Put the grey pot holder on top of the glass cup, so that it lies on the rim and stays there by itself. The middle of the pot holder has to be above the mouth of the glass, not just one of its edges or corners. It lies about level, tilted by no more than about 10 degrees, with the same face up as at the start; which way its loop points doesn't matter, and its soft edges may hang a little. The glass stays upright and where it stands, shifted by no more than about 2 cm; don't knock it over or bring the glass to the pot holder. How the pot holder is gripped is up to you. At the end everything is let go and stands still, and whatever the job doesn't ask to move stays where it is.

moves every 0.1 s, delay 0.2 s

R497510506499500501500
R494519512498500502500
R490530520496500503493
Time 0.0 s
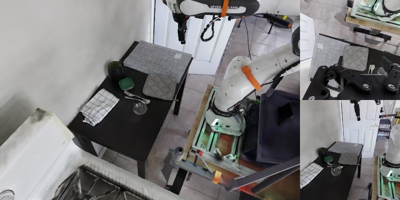C552 R545650465525596514484519403084e633592402

R487538526495501504493
R487537526495500504500
R487538526495500504500
R487538526495500505500
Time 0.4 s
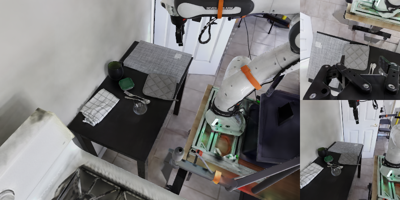C552 R542659471522597511483515403077e631591405

R486539527495500505500
R490528520496499504500
R489529520495499504494
R487531521495499505494
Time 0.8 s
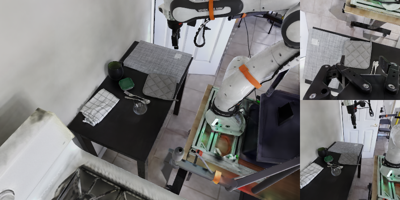C552 R539670478519598507482511402077e626588409

R486536524494500506500
R490528519495500505500
R490530520495500504500
R488532521495500505500
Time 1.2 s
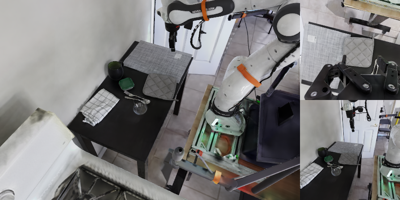C552 R536679484515599503481506402071e621587413

R486537524495500506500
R489529519496500504500
R490532520496500504494
R488534520495500505494
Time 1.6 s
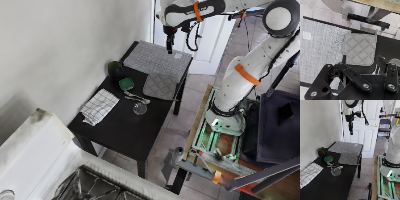C552 R534687488512599500480503402071e615586417

R487538523495500506495
R491530519496500504500
R491532519496499504500
R489535518496499504500
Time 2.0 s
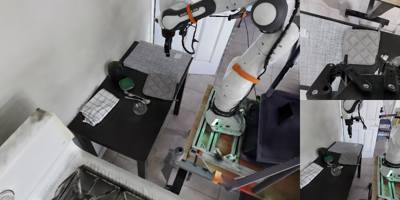C552 R531698494508600496480497402065e607585422

R488539521495500505500
R490530518496500504500
R491533519497500504493
R490536519497500504493
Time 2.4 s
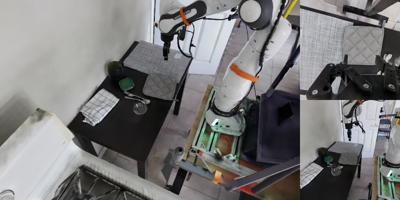C552 R529709497505599491479492402065e599586427

R489541519496500505495
R492532517497499504500
R493535517497499504500
R493537516497499504500
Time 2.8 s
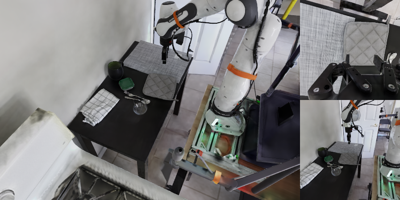C552 R527719499501599487479488403057e590587432

R493543516496500505500
R495533515498500504500
R495535515
R494533512
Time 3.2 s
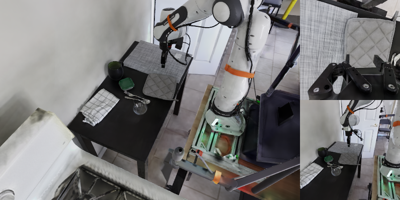C552 R526728501498599483479483404057e582590436

R493533510
R494530509
R494526509
R495521509
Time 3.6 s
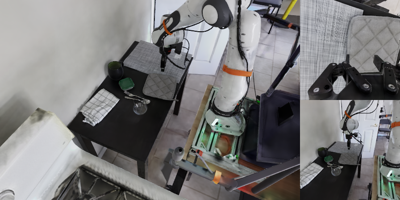C552 R526739503497598483479483404057e574594441

R495517509
R495514508
R495512508
R495511507
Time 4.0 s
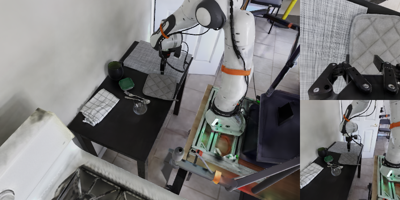C552 R526745503498598483479483404057e570597443

R496511507
R496511507
R496508507
R496505507
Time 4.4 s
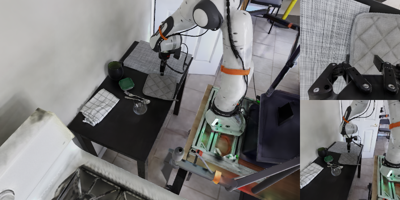C552 R526748503498598483479483404057e568598444

R496502507
R495501507
R496501505
R498501503
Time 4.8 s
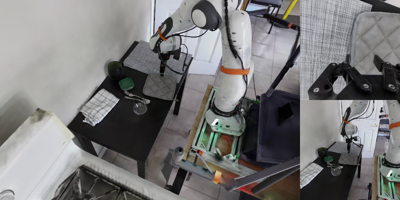C552 R525749504497599483480483404057e567599445

hold
hold
hold
hold
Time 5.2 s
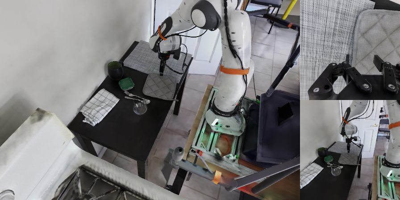C552 R525750505496599483480483403057e567600446

hold
R500502500
R500505500
R499506500
R500508500
R499510501
R499509501499499499500
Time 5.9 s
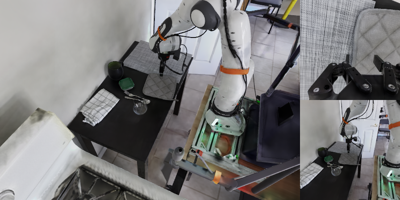C552 R525751505496599483480483404057e566600446

R499509501
R499509501
R500508501
R500508501
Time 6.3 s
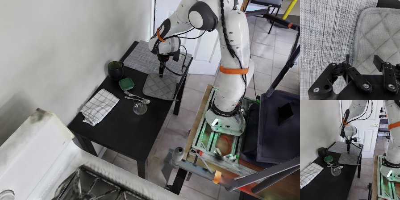C552 R524753505497599483480483403057e564602447

R500509501
R500508501
R500507501
R500506501
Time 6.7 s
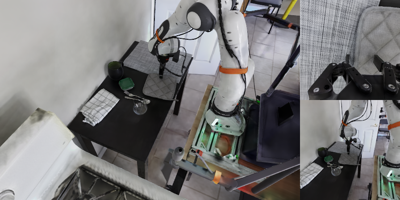C552 R524756505497598483481482404057e563603449

R499506501
R499506501
R500507501
R500509500
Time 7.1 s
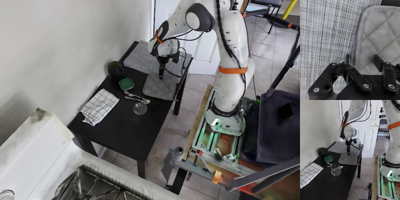C552 R524757505497598483481482404057e562604449

R500500500
hold
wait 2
R500500500500500500460
R500500500500500500460
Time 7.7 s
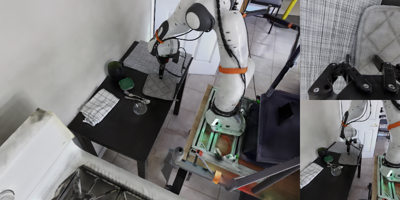C552 R524757505496598482480482404057e562604449

R501500499500500500460
R502501497499500500460
R502501496499500499465
R504503496499500499475
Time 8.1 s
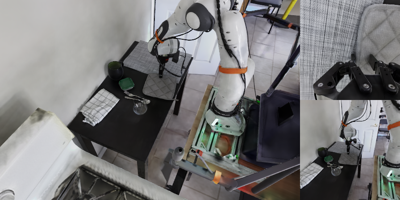C552 R523756506495599483481483403026e563604449

R505504494499500499484
R505505493498500499490
R505505493498500498490
R505505493498500498490
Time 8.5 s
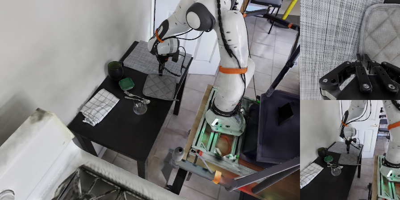C552 R523756507495599484480483403010e563604449

R505505493
R505505493
R505496493
R505487493497500499490
R505471493496500499490
R505456493496500499490
R504438496496500499490
R502424497496501499490
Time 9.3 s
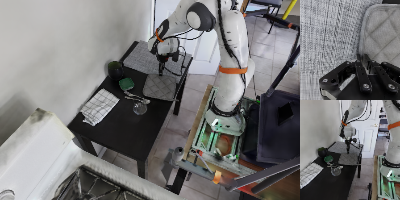C552 R523754506495598482481482403010e564602449

R502420496495502499490
R502422495495502499490
R503431494496502499490
R504439494497502498490
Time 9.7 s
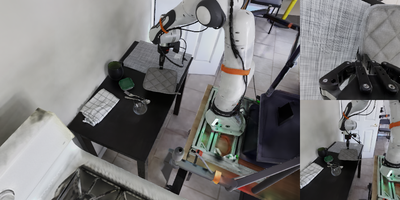C552 R523735507495597478483477404010e573596443

R505458494498502497490
R505473494498502497490
R506485495499502497490
R506490496499502497490
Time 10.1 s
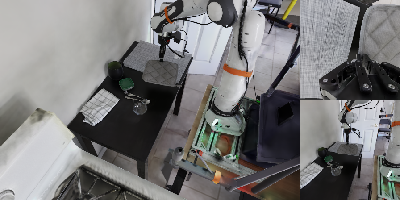C552 R522722506494597476483475405010e580592440

R506491496499502497490
R506491496499502497490
R504491497
R502492498
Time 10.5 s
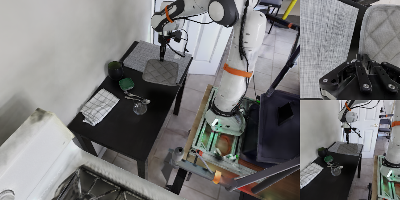C552 R523721506495597475482475405010e581591439

R501494499
R500497499
R500500500
hold
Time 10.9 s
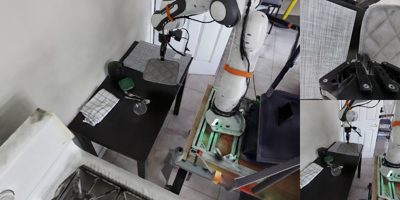C552 R524719505496597475480475405010e582591438

R500503500
R500503500
R500503500
R500503500
R500503500
R500503500
R500502500
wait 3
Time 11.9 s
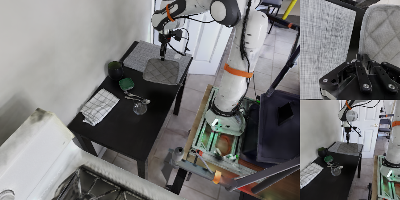C552 R524719505496597475480475405010e582591438

hold
R493500491
R487500482501499500490
R479499470502500500490
R474498462503500501490
R477496465504501501490
R478495464504501502490
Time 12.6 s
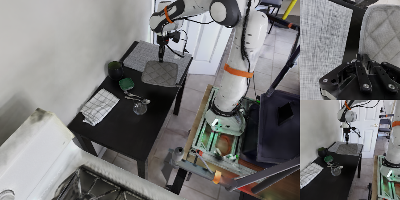C552 R520720500498597474481474405010e581590437

R479494464504502502490
R479494463505502502490
R477494461504502502490
R477494460503501501490
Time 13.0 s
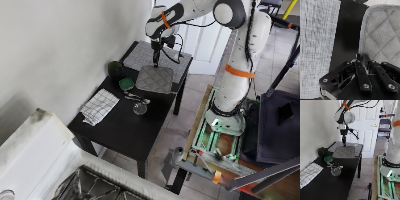C552 R511720487498597476482476405010e582589433

R477494461503501501490
R477496462503502501490
R476497462502502502490
R478498464502502502490
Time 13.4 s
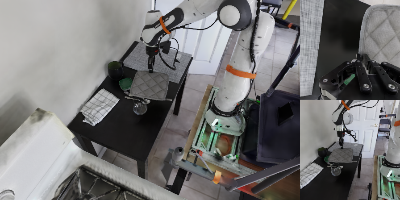C552 R504719475498597477482477404010e583588430

R478502465502502502490
R479505467501502502490
R481506472501502502490
R484511478500503503490
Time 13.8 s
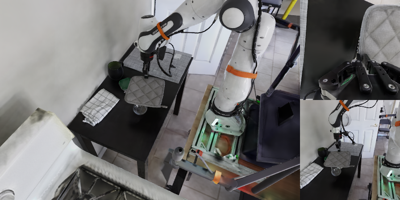C552 R497720464499598479483479404010e582588427

R486514484500503503490
R489516489500503502490
R490515492500503502490
R491511494500503502490
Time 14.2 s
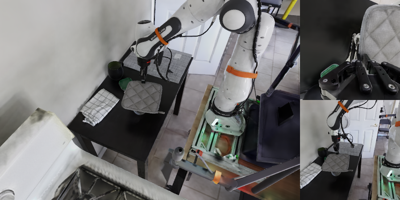C552 R494723458498598479483479404010e580589427

R492509496500503502490
R493509497500503502490
R493510497500503503490
R493511497499503503491
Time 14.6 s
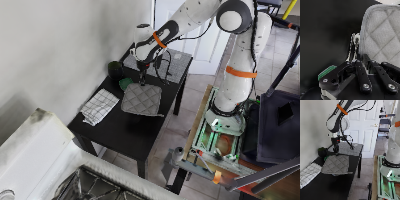C552 R494726456499598480483480404010e577589427

R494510497499503502490
R495508498500502502490
R494505499500502503491
R494502499500502503491
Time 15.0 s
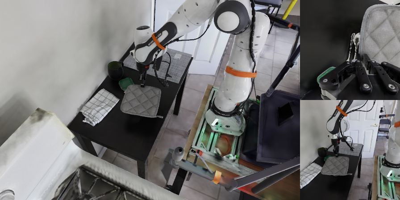C552 R493729456499598479482479404010e576590427

R494502499500502503491
R495502499
R495502499
R497501499
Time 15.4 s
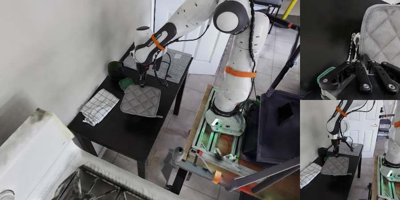C552 R493729456498598480481480404010e576590427

R498501499
hold
hold
hold
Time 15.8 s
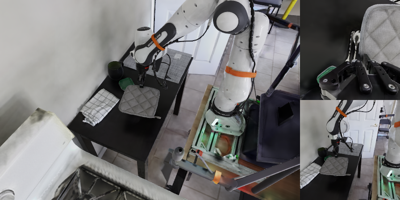C552 R492729456496598480480479404010e575590427

hold
hold
R501500501500499500536
R501500501500499500536
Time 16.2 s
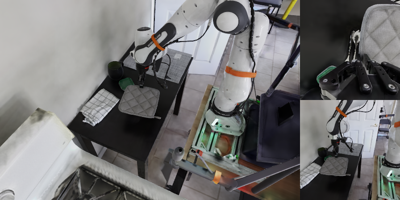C552 R492729456496598480480479404010e575590427

R501499501500500500540
R501499501500500500540
R501494502500500500540
R501490502500500500540
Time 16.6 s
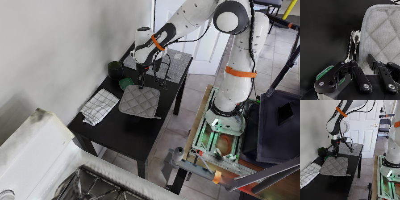C552 R492729456496598480481479404038e575590427

R501477503500500500537
R501465504500500500528
R503453505499500499519
R505445506499500498510
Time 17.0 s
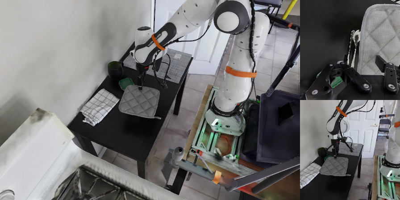C552 R491727456494598480481479404074e578589427

R507446507
R508450507501501497500
R509466505501502496500
R509479504501502495500
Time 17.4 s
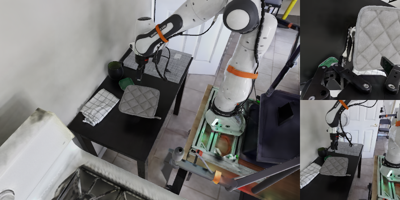C552 R490713457493597478483477404084e584587425

R509490503501502495500
R508494504501502495500
R508495504501502495500
R507495504501502495500
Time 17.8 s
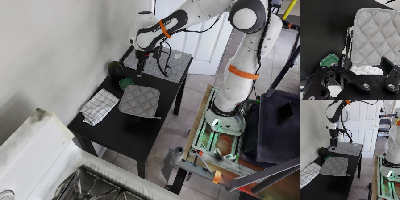C552 R490709457492597478483477404084e588586424

R505495503500501496500
R502495502
R501497501
hold
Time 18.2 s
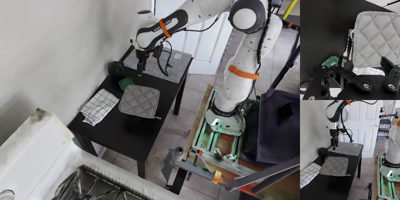C552 R492709458496598479481479404084e588586424

hold
hold
hold
hold
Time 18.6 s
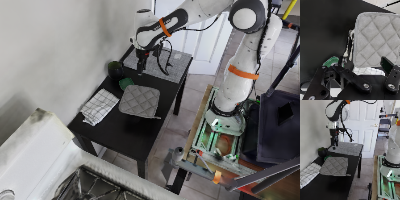C552 R492708458496598479481479404084e588586424

hold
hold
hold
hold
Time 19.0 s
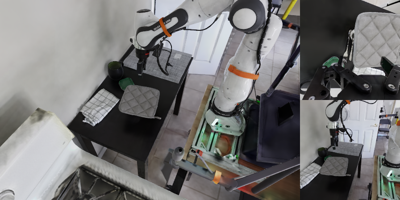C552 R492708458496598479481479404084e588586424

hold
hold
hold
hold
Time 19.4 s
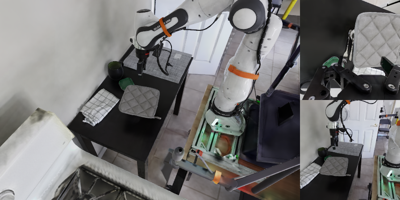C552 R492708458496598479481479404084e588586424

hold
hold
hold
hold
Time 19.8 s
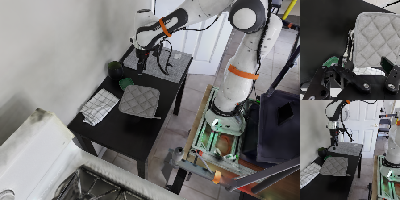C552 R492708458496598479481479404084e588586424

done
